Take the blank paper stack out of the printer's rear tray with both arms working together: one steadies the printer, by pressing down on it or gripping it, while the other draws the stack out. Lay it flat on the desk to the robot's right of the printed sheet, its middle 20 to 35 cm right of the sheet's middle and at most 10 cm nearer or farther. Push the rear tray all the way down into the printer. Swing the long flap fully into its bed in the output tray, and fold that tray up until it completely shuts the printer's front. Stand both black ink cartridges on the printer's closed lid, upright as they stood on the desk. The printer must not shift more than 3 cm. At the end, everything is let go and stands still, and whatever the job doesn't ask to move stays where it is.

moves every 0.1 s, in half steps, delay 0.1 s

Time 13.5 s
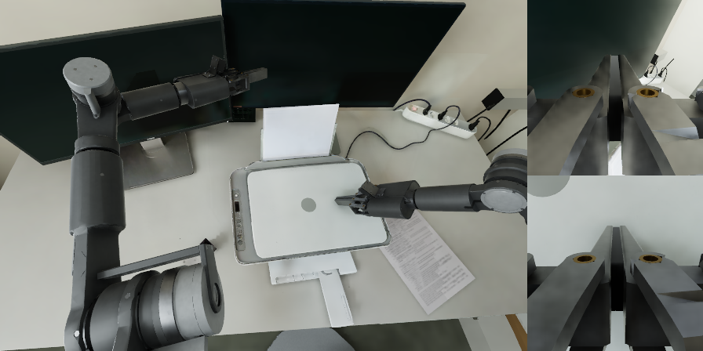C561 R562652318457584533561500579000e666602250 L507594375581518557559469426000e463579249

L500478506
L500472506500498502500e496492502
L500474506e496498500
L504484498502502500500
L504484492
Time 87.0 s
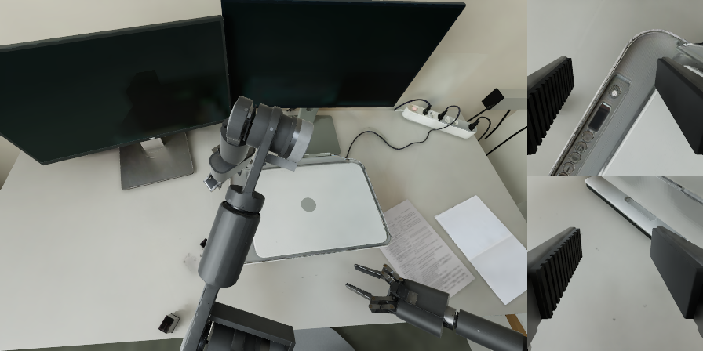C561 R568667271432559545555499584048e700591253 L483641324488597522577495564057e485607241

L444510377477468481500e503524480
L461510394481474483500e503520484
L474508419485482487500e503516488
L486504453490490492500e500508494
L497502484e500502498
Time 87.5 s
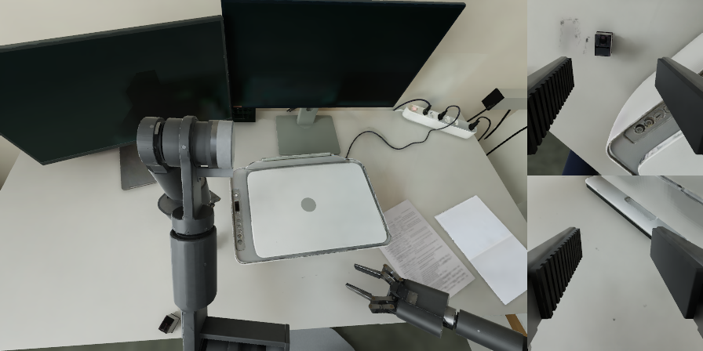C561 R568667271432559545555499584048e700591253 L471643296499600501559500581057e485612237

hold
hold
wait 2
L498538502500504500500e501520484
L496622500500512500500e500562448
L493686484498516500500e502590418
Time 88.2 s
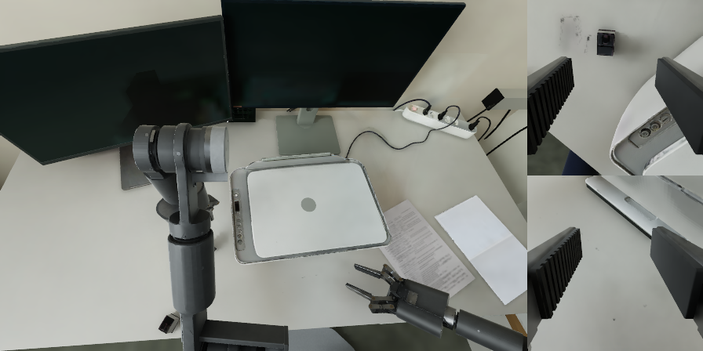C561 R568667271432559545555499584048e700591253 L470650296500600502561499580057e485615235

L493658470496512502500e501574426
L497574474e502534464
L500516490
hold
hold
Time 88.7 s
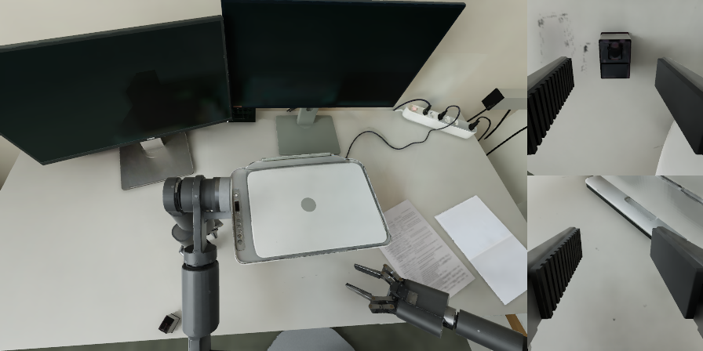C561 R568667271432559545555499584048e700591253 L469675292500600500566500575057e486628222

hold
L498524502e498506494
L498566504e499516480
L498574498498498500500e501520476
L500538492e501510488
L500508496
hold
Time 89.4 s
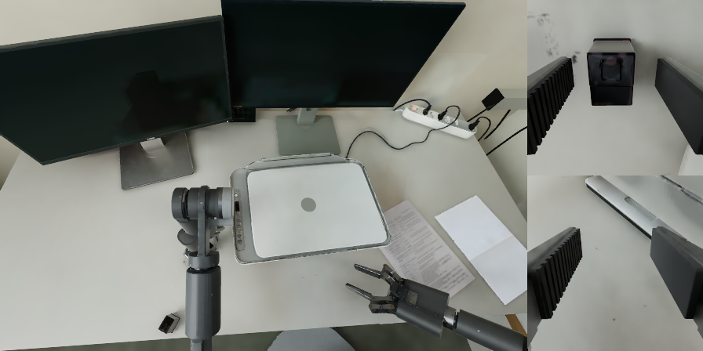C561 R568667271432559545555499584048e700591253 L469686293500600500565500576057e486630220

hold
hold
L500500500500500500460
L500500500500500500460
L500500500500500500470
L500502500500500500489
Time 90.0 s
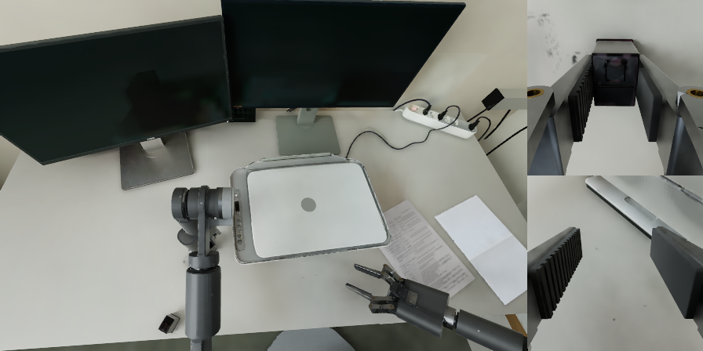C561 R568667271432559545555499584048e700591253 L469686293500600500565500576025e486630220

L500500500500500500490
L500500500500500500490
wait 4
L500480504e496494508
L501424512500500498490e487476529
L503364518502502498490e478452553
L499326516504504498490e473436567
L496320506504506500490e471428567
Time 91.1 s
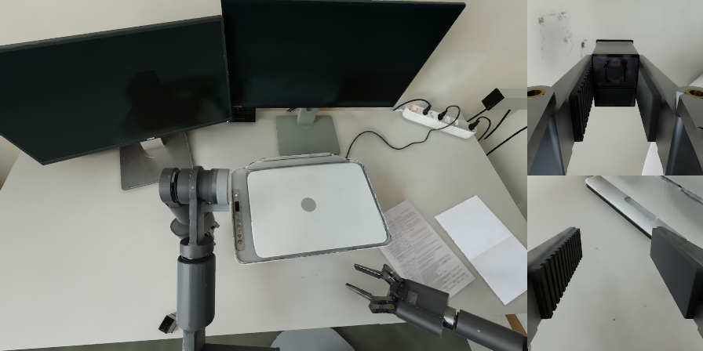C561 R568667271432559545555499584048e700591253 L470666293502600499566500575025e483624227

L492346498504506504490e475434555
L490400498504504504490e484454535
L496460502e493480514
L498492502
hold
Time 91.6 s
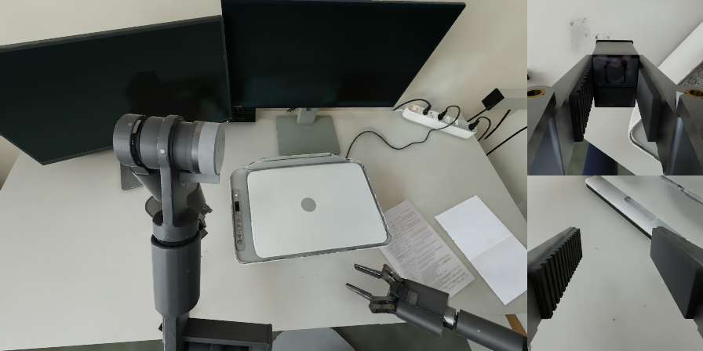C561 R567667271432559545555499584048e700591253 L469639293500600501568500573025e479612237

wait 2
L530504511e512498503
L602514537498508500490e544490510
L688520553498516500490e577480518
L746522545500518500490e599472517
L755520522500518500490e606468513
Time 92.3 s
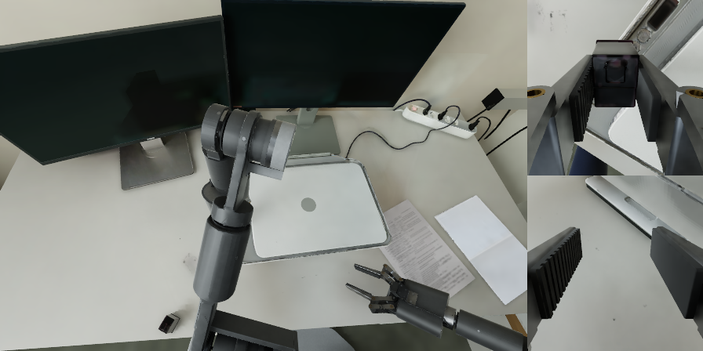C561 R567667271432559545555499584048e700591253 L497643301500600500572500570025e488609239

L720514500500514500490e594468506
L643506491500508500490e562476503
L556500493e526488501
L510498498
hold
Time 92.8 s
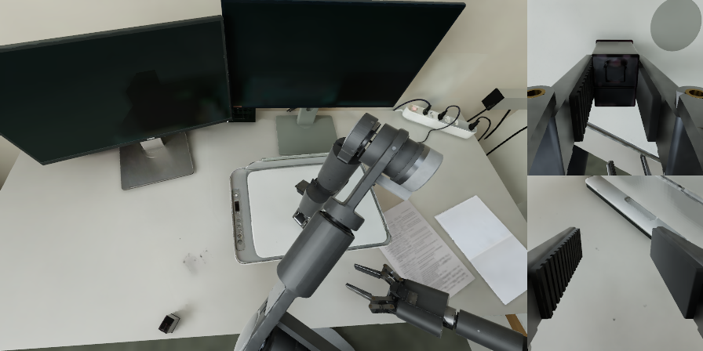C561 R567667271432559545555499584048e700591253 L535646302500600500577500564025e505604241

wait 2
L500506500
L500512500
L500514500e470500507
L500516500e461498510
L490510502500502504534
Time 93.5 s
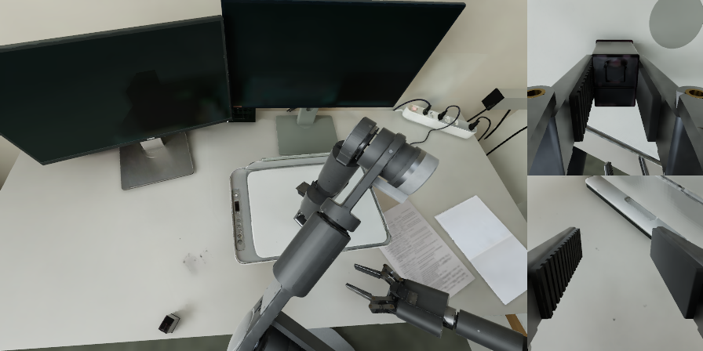C561 R567667271432559545555499584048e700591253 L536648302501600500577499564025e503604241

L494502500500500502534
L498498502500500500525
L500500500500500500507
hold
hold
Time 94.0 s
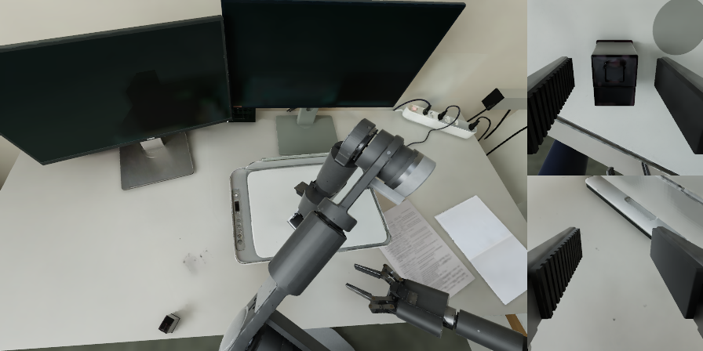C561 R567667271432559545555499584048e700591253 L535648302500600500577500563056e500603242

hold
L500488500
L500476500
L500472502e475476517
L502470502e469472521
L490470506
L496470504
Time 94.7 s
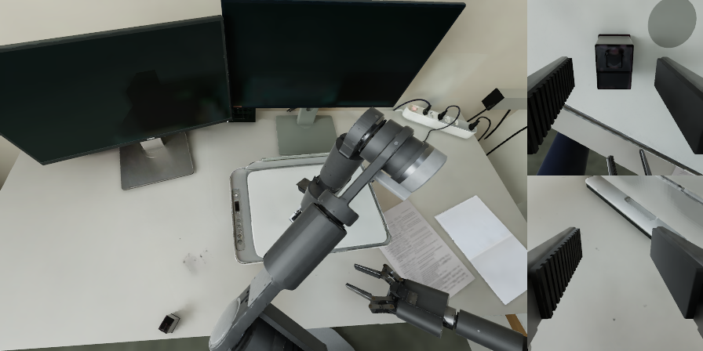C561 R567667271432559545555499584048e700591253 L536643302500600500577500563056e497599245

L500470502
L502476502e473474517
L502488502e471480513
L490496506
hold
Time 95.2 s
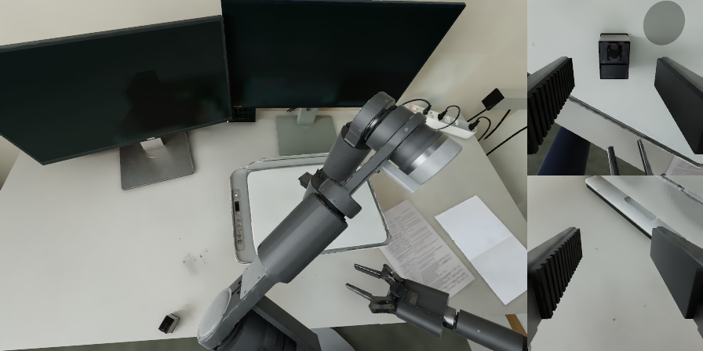C561 R567667271432559545555499584048e700591253 L536637302500600500577500564056e494595248

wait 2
L490502498e494506498
L464506490494496496500e478518493
L431514479488492491500e461532486
L399520469487490487500e443546477
L370522460487486485500e429556469
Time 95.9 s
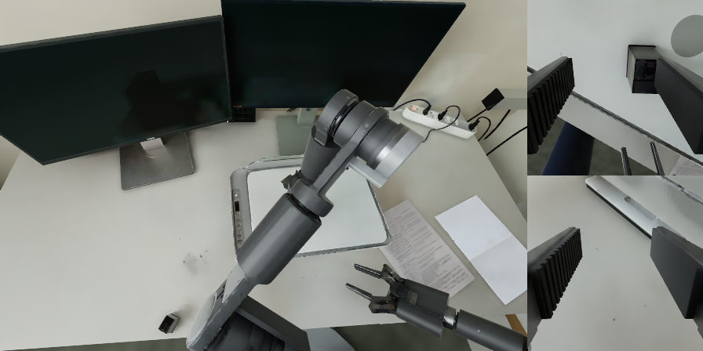C561 R567667271432559545555499584048e700591253 L525638299504600495575500566056e488599246

L344524447487482485500e418560458
L329524432487480485500e412562450
L320522418489478487500e413558442
L318518406492478492500e413554434
L325512396496478494500e417548432
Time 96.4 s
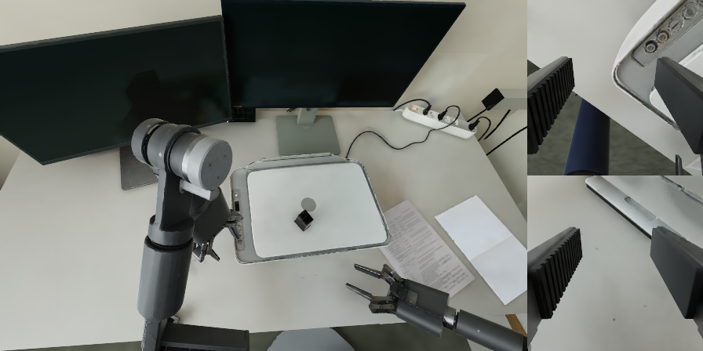C561 R567667271432559545555499584048e700591253 L482643281518597485564500576056e467614234

L341508391498478496500e425540432
L365502394498478500500e435530437
L392498407500482502500e446522447
L423498428500488502500e462514460
L456498458500492502500e477508477
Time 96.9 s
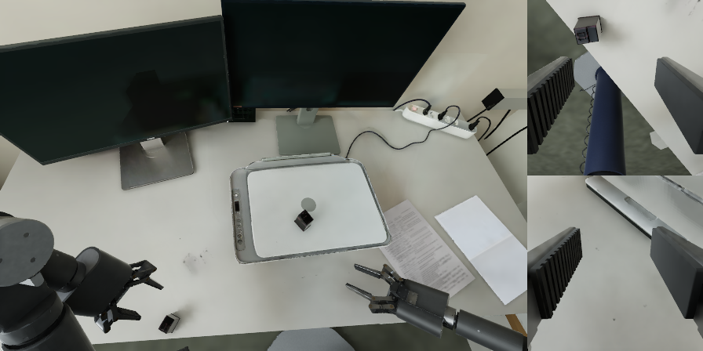C561 R567667271432559545555499584048e700591253 L447644254523597487551500586056e451622219

L483500485e490502490
L496500496
hold
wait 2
L504518500e510512492
L516564501502496496500e535538474
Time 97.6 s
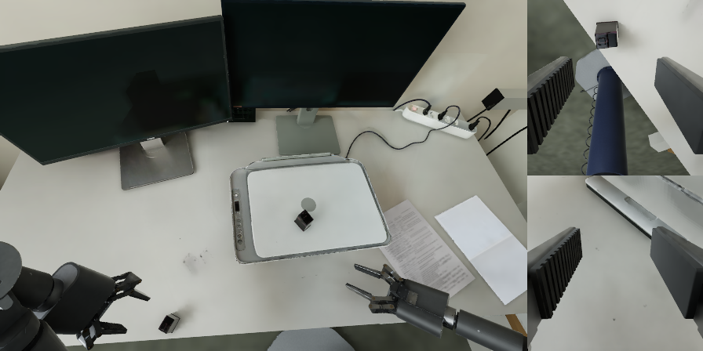C561 R567667271432559545555499584048e700591253 L443644251522597488549500587056e449624215

L526614491502494494500e562564449
L525640471498494498500e577572433
L518630455494494502500e575562433
L514588461494496500500e552540452
L509536478e521516479
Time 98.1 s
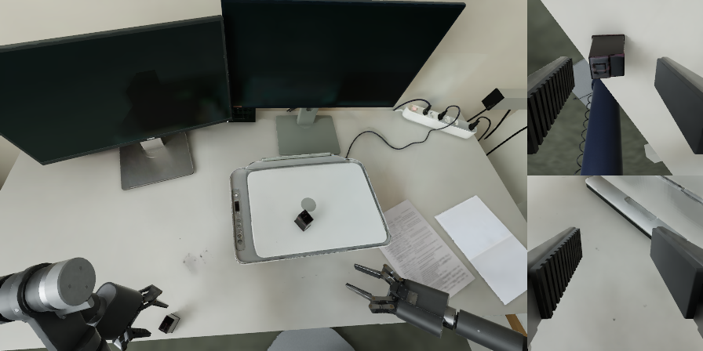C561 R567667271432559545555499584048e700591253 L446672246523597489545499589056e463637203

L504508494
hold
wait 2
L506522498e509508486
L514562495500498500500e524520465
L519572489e526524459
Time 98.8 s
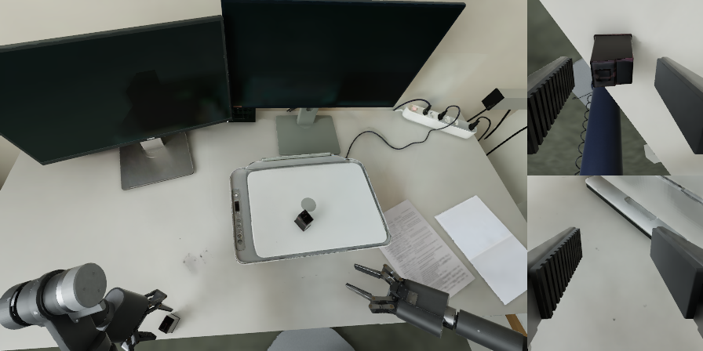C561 R567667271432559545555499584048e700591253 L447678245523597490544499590056e466640200

L513538489e513512477
L504508494
hold
hold
hold
L500500500500500500460
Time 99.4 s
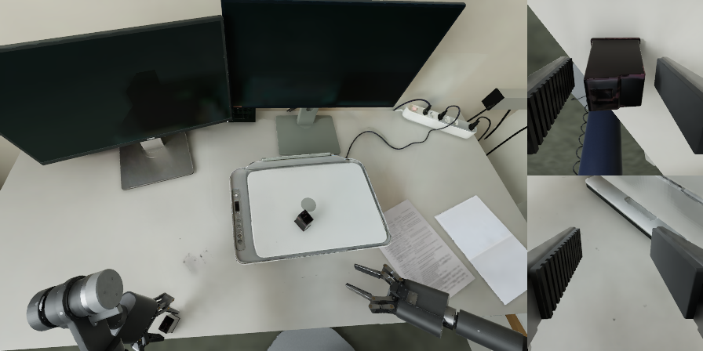C561 R567667271432559545555499584048e700591253 L449686243524597489543500590056e469642195

L500500500500500500460
L500500500500500500470
L500500500500500500482
L500500500500500500482
L500500500500500500482
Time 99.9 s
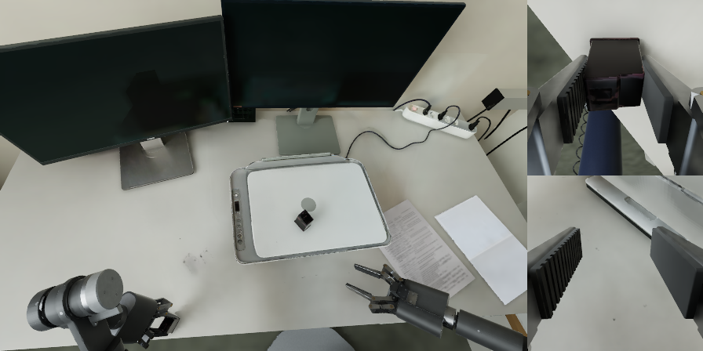C561 R567667271432559545555499584048e700591253 L449686243524597489543500590033e469642196

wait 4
L494494504500500502490e502498506
L479476511502500504490e505490526
L465450518502500508490e506478552
L459428524502500508490e509464574
L459410528504500506490e510452589
L467396525502498504490e510440595
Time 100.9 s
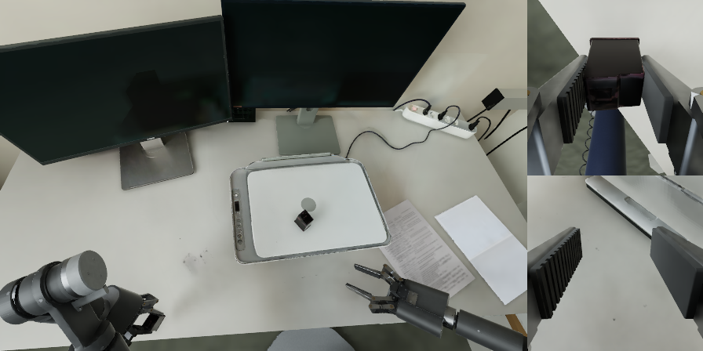C561 R567667271432559545555499584048e700591253 L441674246517598488545503589033e470636207

L481390517e512430597
L495392514502498496490e514426591
L510398510502498492490e512426579
L516410507502498492490e509432564
L518432505502498492490e508446546
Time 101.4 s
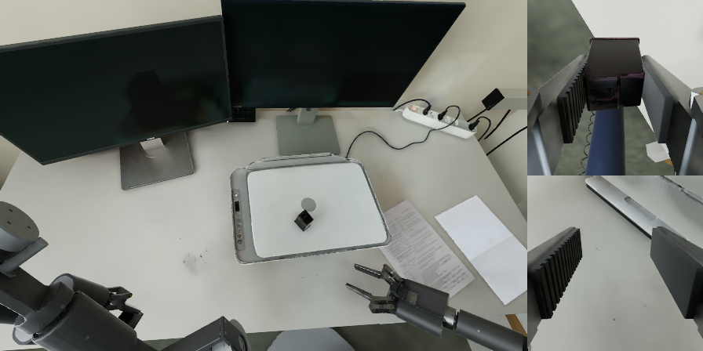C561 R567667271432559545555499584048e700591253 L439647247519597488544503590033e473620229

L514460505502498494490e505466528
L504484504e501486512
hold
hold
hold
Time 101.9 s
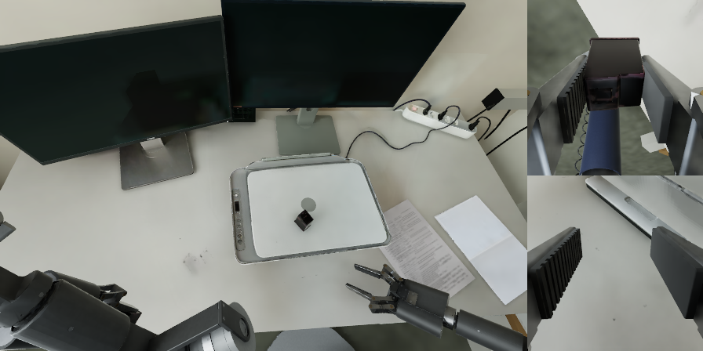C561 R567667271432559545555499584048e700591253 L441639248523597489543500590033e474613235

hold
L502500506e502500500
L507502520500502502490e508498502
L516506539e516498505
L529508557500504504490e524496507
L543510572500506506490e532494507
L558512583502506504490e538494510
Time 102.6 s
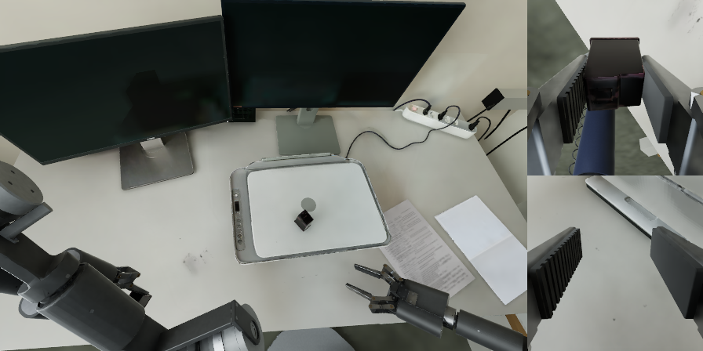C561 R567667271432559545555499584048e700591253 L445641258520597489544501590033e478612236

L576512592e540490510
L594510594502504502490e544488510
L612510593e548488510
L626510586e548486508
L635506576500504496490e548486508
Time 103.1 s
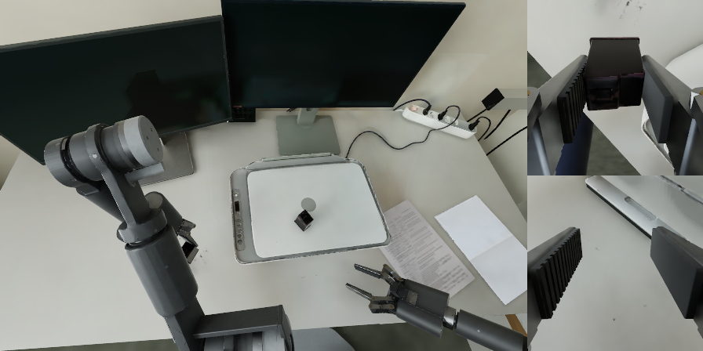C561 R567667271432559545555499584048e700591253 L469644283518598490545501590033e489609238

L639504564e546484506
L638504550500500496490e546486504
L630504536498500496490e542488502
L617502523498500496490e536488502
L595500514498500496490e530490501
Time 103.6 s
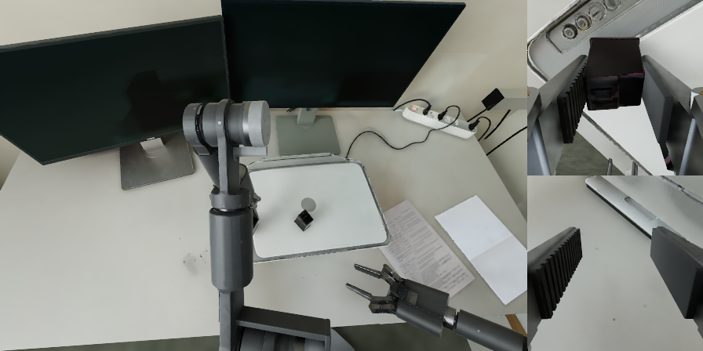C561 R567667271432559545555499584048e700591253 L504645298521597490544499590033e500606240

L572500507496500498490e522492501
L542500504e512494501
L514500501e504500500
hold
hold
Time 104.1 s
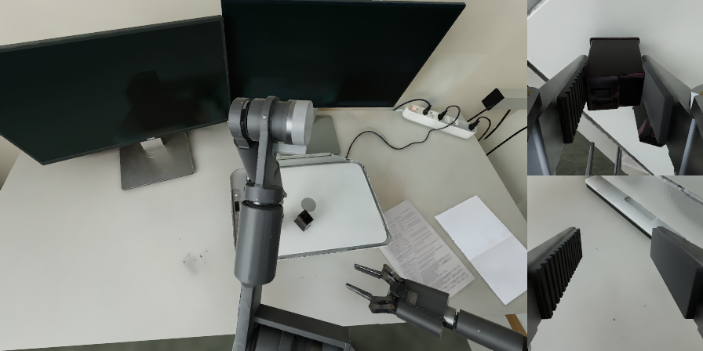C561 R567667271432559545555499584048e700591253 L517646299523597489543500590033e504604240

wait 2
L500506500
L500512500
L500514500
L500514498e464518498
L500508498500500500526e464516498
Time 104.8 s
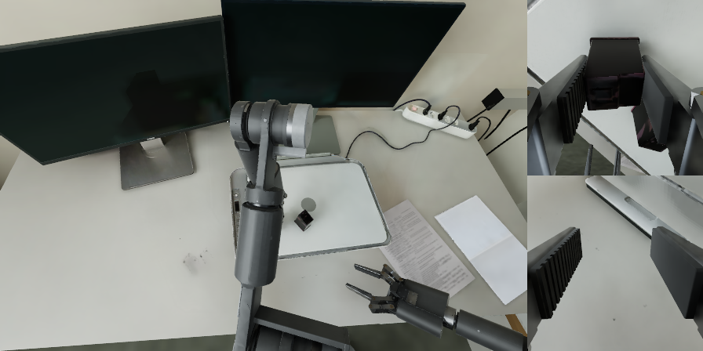C561 R567667271432559545555499584048e700591253 L518647299524597489543500590033e503605240

L488506499500500502526
L498502500500500500521
L500500500500500500505
hold
hold
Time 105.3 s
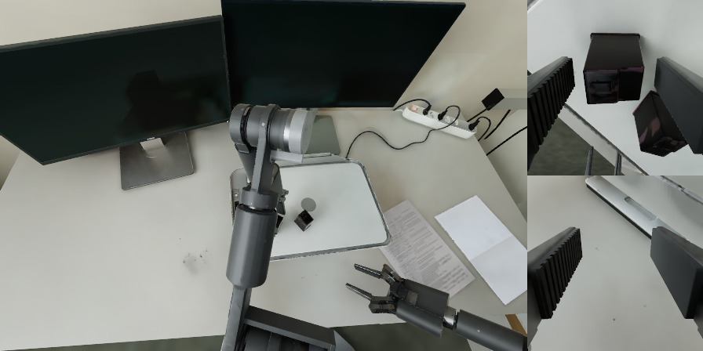C561 R567667271432559545555499584048e700591253 L517648299523597489543500590056e499606240

hold
L498488502
L496476502
L496472504
L498472504e467490513
L498470504e459490512
L486472503
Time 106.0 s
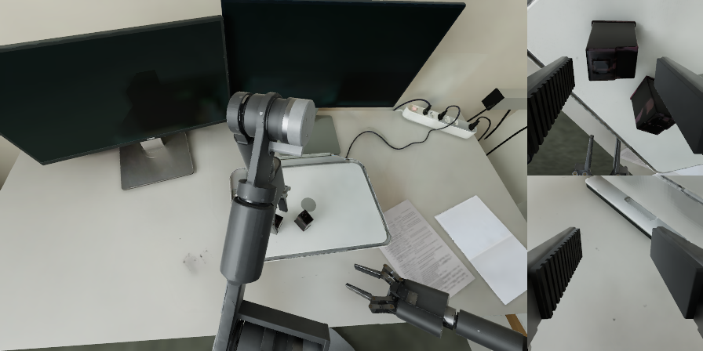C561 R567667271432559545555499584048e700591253 L518642299524596488543500590056e496604242

L492480502
L496480504
L496476502e471488511
L498472502e465486512
L490472504
